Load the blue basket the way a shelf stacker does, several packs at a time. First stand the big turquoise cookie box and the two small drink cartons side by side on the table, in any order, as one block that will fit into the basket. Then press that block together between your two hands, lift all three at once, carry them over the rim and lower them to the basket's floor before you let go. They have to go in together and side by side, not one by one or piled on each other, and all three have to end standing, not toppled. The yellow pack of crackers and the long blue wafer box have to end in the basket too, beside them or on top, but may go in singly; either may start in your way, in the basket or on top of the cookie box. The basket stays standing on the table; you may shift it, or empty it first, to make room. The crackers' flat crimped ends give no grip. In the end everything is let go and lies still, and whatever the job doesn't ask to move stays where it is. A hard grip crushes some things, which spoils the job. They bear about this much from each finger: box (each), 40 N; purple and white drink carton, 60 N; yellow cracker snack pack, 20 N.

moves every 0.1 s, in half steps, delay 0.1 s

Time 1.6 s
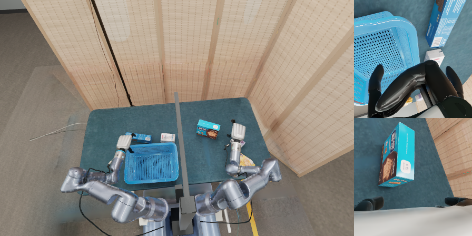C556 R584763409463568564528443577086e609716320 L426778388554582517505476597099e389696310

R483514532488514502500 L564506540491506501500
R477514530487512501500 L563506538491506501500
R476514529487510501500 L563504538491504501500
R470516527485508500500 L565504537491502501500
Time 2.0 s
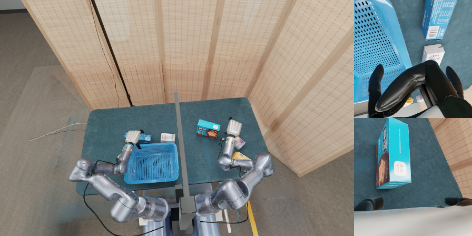C556 R581766415469573560535450579086e603718328 L438780395554584510509483598099e395695321

R469516524483506500500 L566504535493502502500
R465514523481504499500 L567504533493502502500
R464516520479502498500 L564504534491500501500
R461516517478500500500 L566504535491500501500
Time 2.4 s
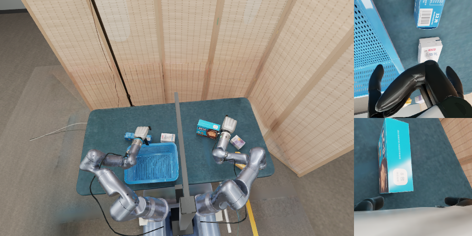C556 R575769419473582551537460584086e597717335 L451781402552585504510489599099e405695330

R462516515478498500500 L567504533491500501500
R462514515478498500500 L567506531491500501500
R462512515479498498500 L565508532493500502500
R460510514477496497500 L564516529493502502500
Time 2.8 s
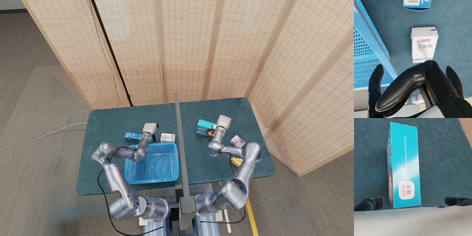C556 R568772422473589537535473590086e591713340 L463782409551586500510495599099e416694338

R460512514477496499500 L562524529491502501500
R460512514478496500500 L553538523493500502500
R463512513479498498500 L540546518
R473508509487498499500 L523536507496500500500
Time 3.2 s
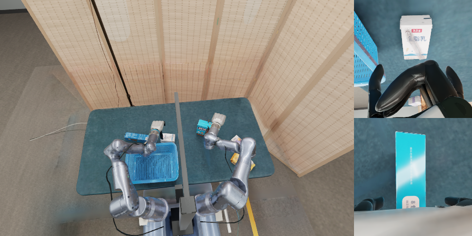C556 R562775425475595521533487594086e584710345 L473789414550586496510499599099e427698343

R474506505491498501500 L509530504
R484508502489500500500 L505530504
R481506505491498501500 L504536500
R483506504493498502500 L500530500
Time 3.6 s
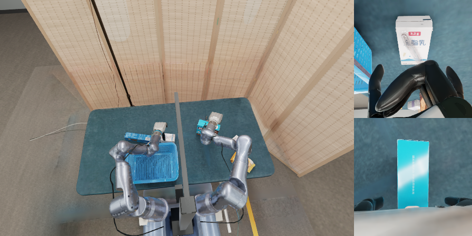C556 R558776426475596515532493595086e580709347 L475795415550586495510500599099e430703343

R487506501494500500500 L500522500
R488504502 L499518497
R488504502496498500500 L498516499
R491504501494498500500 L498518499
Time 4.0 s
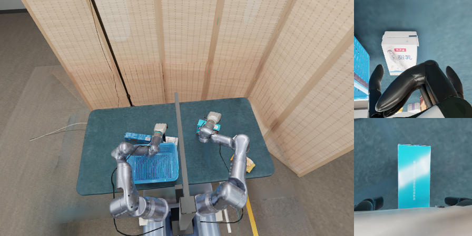C556 R556777426476596512531497595086e577708348 L475798415550586495510500599099e431707343

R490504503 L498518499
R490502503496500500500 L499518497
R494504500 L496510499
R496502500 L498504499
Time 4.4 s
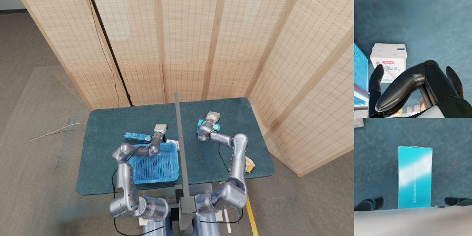C556 R555777427476597509531499595086e576708349 L475801415550586495510500599099e431709343

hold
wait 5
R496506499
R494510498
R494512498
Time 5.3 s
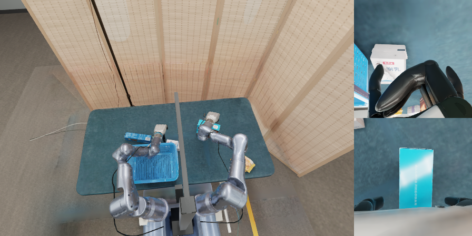C556 R554778426475597508531500595086e575709349 L475801415550586495510500599099e431709343

R496510499
R498512499
R500514500
R503516499
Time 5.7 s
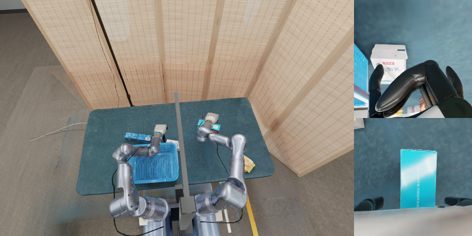C556 R553781426475597508531500595086e574710349 L475801415550586495510500599099e431709343

R503516499
R504516500
R504516501
R502516501
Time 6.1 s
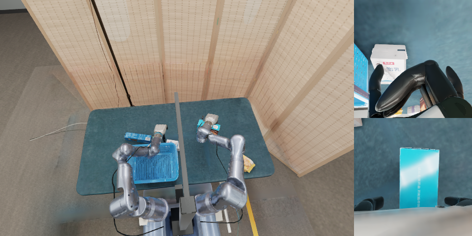C556 R553784426475597508531500595086e574712349 L475801415550586495510500599099e431709343

R503516499
R503516499
R504516500
R504516500
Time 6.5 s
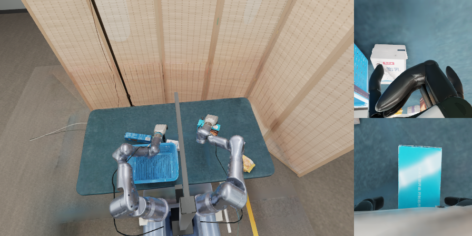C556 R553787426475597508531500595086e573714349 L475801415550586495510500599099e431709343

R503510499
R502508501
R502506501
R502508501
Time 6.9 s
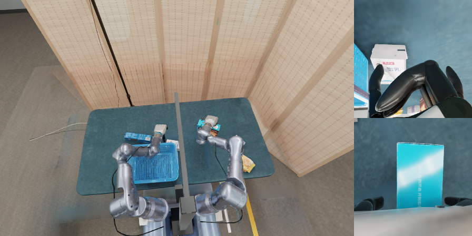C556 R553789426476597508531500595086e573715349 L475801415550586495510500599099e431709343

R502508501
R503508499
R503508499
R503506499
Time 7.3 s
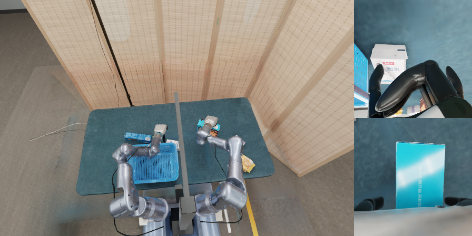C556 R553790426476597509531499595086e572716349 L475801415550586495510500599099e431709343

R503504499
R503504499
R503504499
R501504498
R501504498
R500500500
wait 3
R501498498500500500460
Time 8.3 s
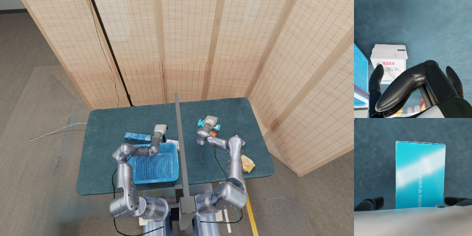C556 R553790426476597509531499595085e572716349 L475801415550586495510500599099e431709343

R501496496500500500460
R501496498499500502460
R503496499500500500460
R502498501500500500460
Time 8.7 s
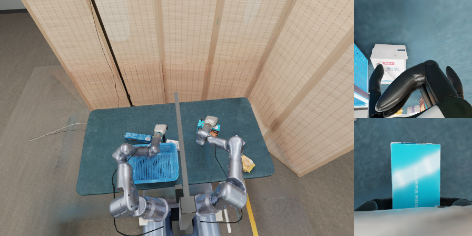C556 R553790426475597508531500595049e573716349 L475801415550586495510500599099e431709343

R502498501502500501460
R502482501502500501460
R502466501
R502438505
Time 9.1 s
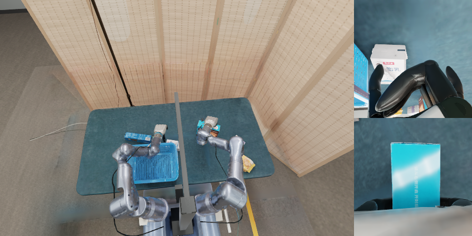C556 R553788425475596507531501595049e574714349 L475801415550586495510500599099e431709343

R503420510
R501442509
R502474507
R499494504
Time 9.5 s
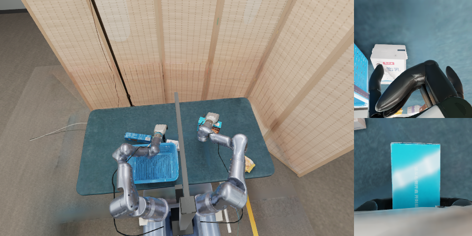C556 R553779425475596508531500595049e576709349 L475801415550586495510500599099e431709343

R500492504
R500492504
R500492504
R502494505
R500494504
R499496502
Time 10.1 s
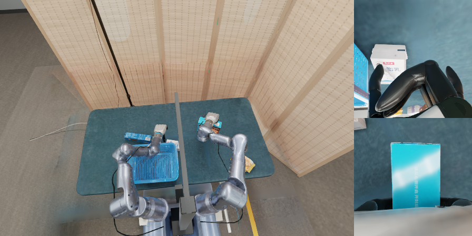C556 R553778426475596508531500595049e576709349 L475801415550586495510500599099e431709343

hold
hold
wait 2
R496498499494490500490 L496494500
R493494497487480499490 L493488502
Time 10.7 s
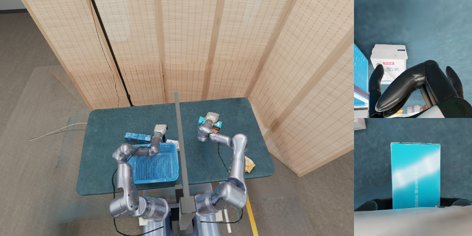C556 R553778426476597506528501596049e576707349 L475801415550586495510500599099e431709343

R488492497483474500490 L490484503
R487492495480472501490 L488484502
R486492497481474503490 L488486502
R490492498482476502490 L488484504497500501500
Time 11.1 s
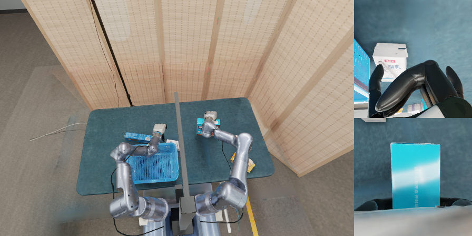C556 R551776425478597489508513599049e580702348 L473798415550586495510500599099e430706343

R488494497484478502490 L490484503
R484494496486480503490 L492482503
R484494496486480503490 L493482502
R486492497488480504490 L492482503
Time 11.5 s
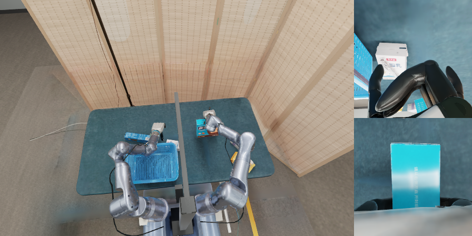C556 R549775424482595474492525597049e581699347 L471795416550586494510501599099e428703343

R486494497490482504490 L490480503
R486496497490484503490 L488478502
R485496494490482503490 L488476502
R481494493490480504490 L488478502
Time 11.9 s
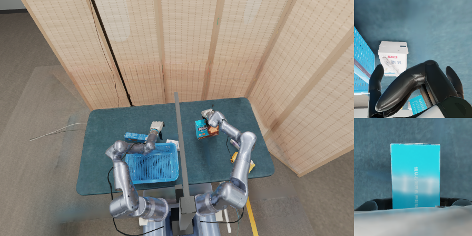C556 R548774423487593465478532592049e581698347 L469791416550586494510501599099e426699343

R482496491491480505490 L489480500498498499500
R485498490491480505490 L487478501
R482500486493478506490 L488476502
R482502484493478506490 L490476503
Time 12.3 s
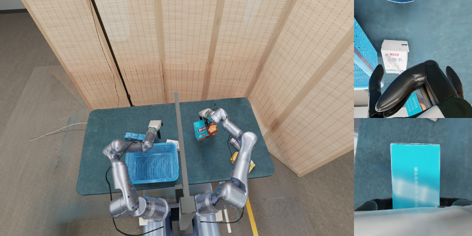C556 R545773422492591459463536586049e582698347 L466787416550586494509502600099e424695342

R477506478496474509490 L491478501
R476506473497472512490 L489476500
R478510468502468512490 L490478498
R475510466505468515490 L491478496
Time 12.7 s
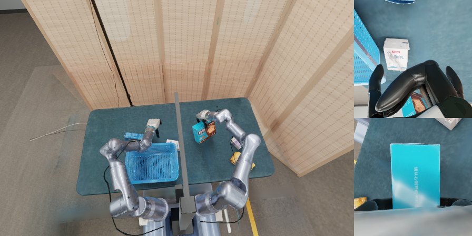C556 R542773417498591458443534575049e587701344 L464783416550586494509502600099e422691341

R473512464506470517490 L491478496
R475512464506472517490 L491478496
R475512466507474516490 L490476498502502501500
R476510469507476516490 L491478496
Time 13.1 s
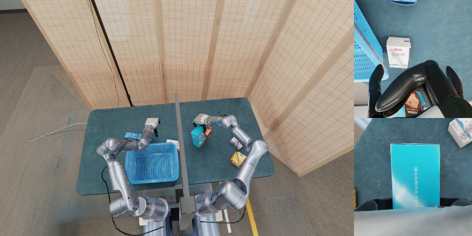C556 R537775410499593463425524562049e594708339 L463779415550586494510502600099e420688340

R478508470507478516490 L488478497
R479508470505480515490 L491478496
R479510470505480515490 L491480496
R478510470505480515490 L493482497
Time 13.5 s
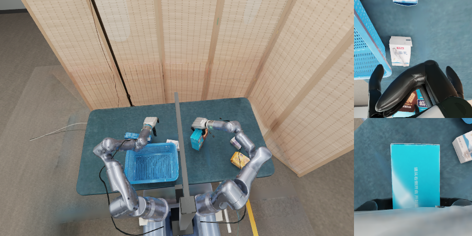C556 R534777405498595469414515549049e598716334 L460775415550586494510501599099e419684338

R478512470503478514490 L494486498
R478512470504478512490 L494486498
R477516471503480514490 L497488497
R479520470505480515490 L494488498502500501500
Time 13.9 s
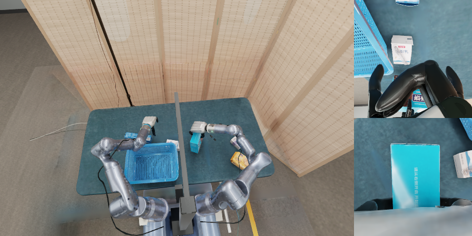C556 R531779400497596473406507534049e598723331 L459773414550586494510502600099e418682337

R484526476502484512490 L497488497
R485526483499490508490 L496488499
R487522489500494506490 L497490501
R487516490502496507490 L499492502
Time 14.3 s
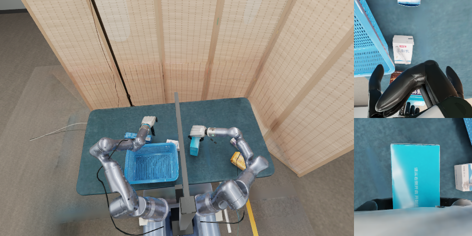C556 R529785397495597475403502525049e596729329 L458772413550587494510501600099e417681336

R494510493 L500494500
R495508496 L501494498
R494510498 L501494498
R494514498499498504490 L500492500
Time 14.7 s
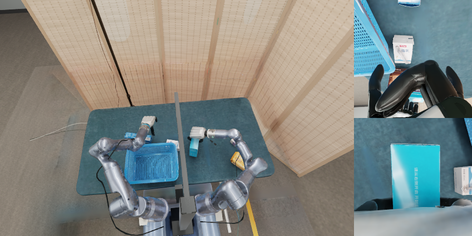C556 R529787396494597476403500524049e595732328 L458771413550587494510501600099e417680336

R496516499 L499492502
R493510497 L500492500
R491504496 L500494500
R492500499 L502496501
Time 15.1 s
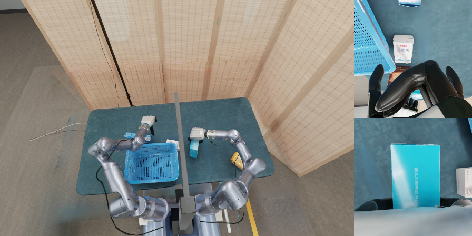C556 R529789396494597475403500523049e594733328 L458770413550587494510501600099e416679336

R494500500
R494500498
R494498498
R494498498
R496498499
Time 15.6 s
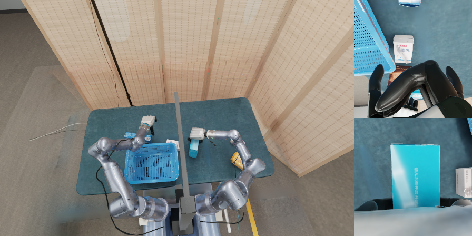C556 R529789396494597475403500523049e594733328 L458770413550587494510501600099e416679336

hold
hold
hold
R500500500500500500540
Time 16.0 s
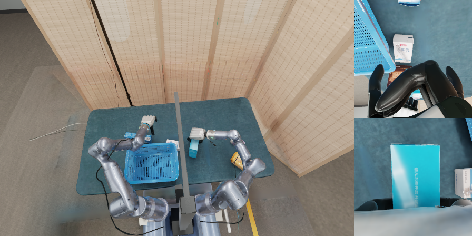C556 R528789396493597475403499524049e594733328 L458770413550587494510501600099e417679336

R500500500500500500540
R500500500500500500540
R500502500500500500522
R500502500500500500513
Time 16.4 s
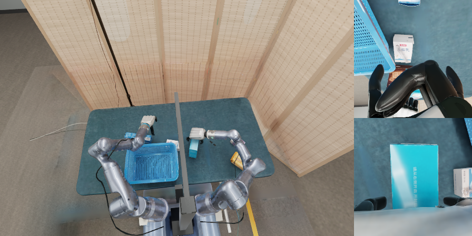C556 R528789396493597475403499524088e594733328 L458770413550587494510501600099e417679336

R500502500500500500506
hold
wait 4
R500478500
R498456499
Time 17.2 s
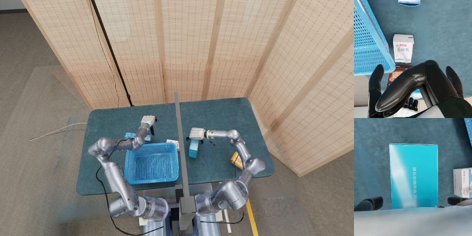C556 R528788396492596474403499524091e594732328 L458770413550587494510501600099e417679336

R486440507503502497500
R474438511504504495500
R454454518507504492500
R444474523507506492500
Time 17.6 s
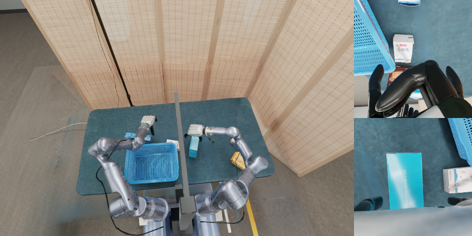C556 R522777397493597476404500528091e595728331 L458770413550587494510501600099e417679336

R438492521507506492500
R440500521507508492500
R447508515507508494500
R451512511503510497500
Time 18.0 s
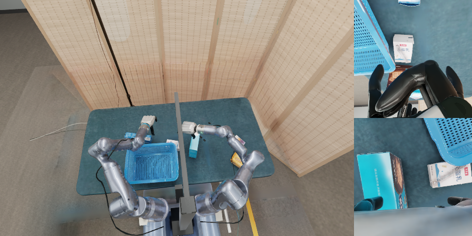C556 R511777401496598479406503534091e591726336 L458770413550587494510501600099e417679336

R462516504499510497500
R467516502499510497500
R472518500498512499500
R477518497497510501500
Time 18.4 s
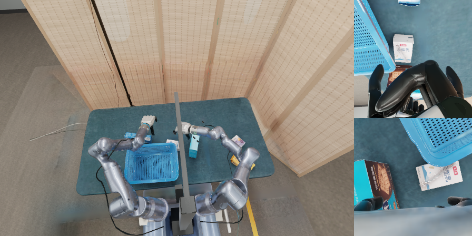C556 R504780402494597477410505543091e587726338 L458770413550587494510501600099e417679336

R483522495495512502500
R483524493491514501500
R485528490490516503500
R485530488490518504500
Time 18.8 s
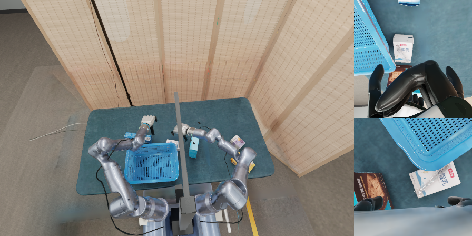C556 R501785401488595471415505553091e584729338 L458770413550587494510501600099e417679336

R490540483486522503500
R492542482485522505500
R496526488490512503500
R497522490492512503500
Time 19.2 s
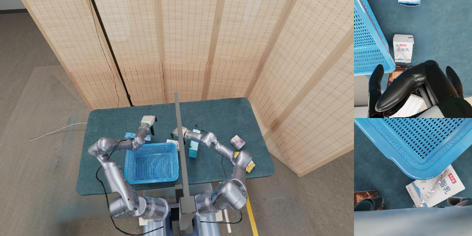C556 R499792397481591464423509563091e581735336 L458770413550587494510501600099e417679336

R495522491490516504500
R496524488490514503500
R497518490493510502500
R498514493495508502500
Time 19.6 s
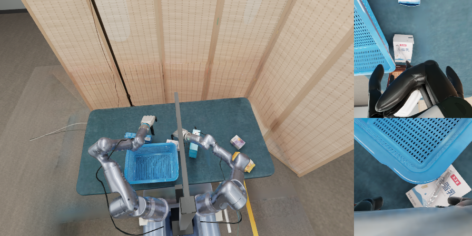C556 R498796396475589461429511570091e579739334 L458770413550587494510501600099e417679336

R496512494495508502500
R498512495495508502500
R498514493495508502500
R500514494495508502500e502498501
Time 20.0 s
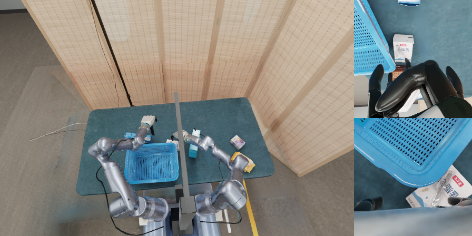C556 R498799395471587459433512574091e578741333 L458770413550587494510501600099e417679336

R500508496e504492506
hold
R501498503
hold
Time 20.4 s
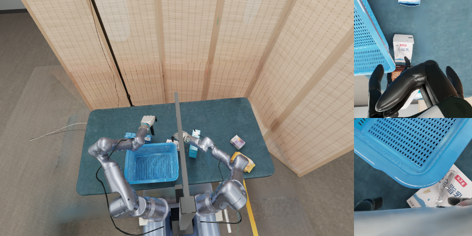C556 R498800394470586459435513575091e578741333 L458770413550587494510501600099e417679336

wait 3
R500512500
R500526500
R499528497
R499522497
R498514499e502492507
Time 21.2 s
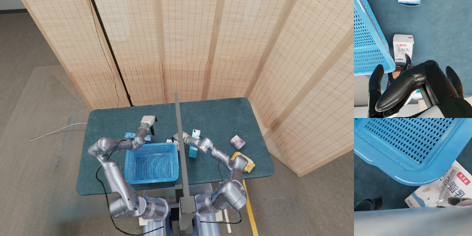C556 R498803394470586459435512575091e577741333 L458770413550587494510501600099e417679336

R501512498e503488508
R503510503
R501510509
R498508521
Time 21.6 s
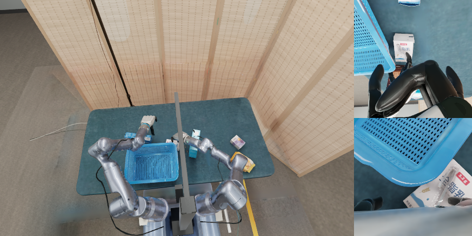C556 R496804396469586459434511575091e577739335 L458770413550587494510501600099e417679336

R499508530
R500510539
R499510540e475462535
R499508540e473462535
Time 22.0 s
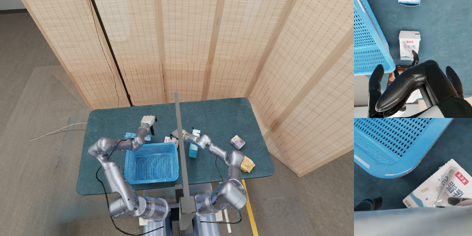C556 R494804403468585459434511575091e572735340 L458770413550587494510501600099e417679336

R502508539
R503510531
R503510525
R506510513
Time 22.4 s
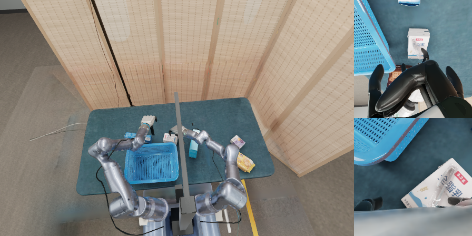C556 R492804410469586459434511574091e567730344 L458770413550587494510501600099e417679336

R507510505
R508504501
R509496499
R509480499
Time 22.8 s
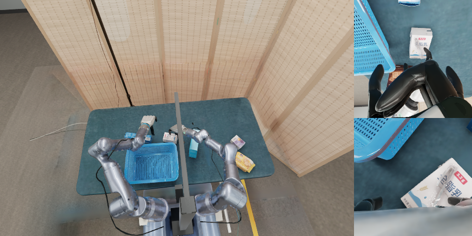C556 R493803411469586459435512575091e566729345 L458770413550587494510501600099e417679336

R506464500
R504450501
R506444502
R505466504
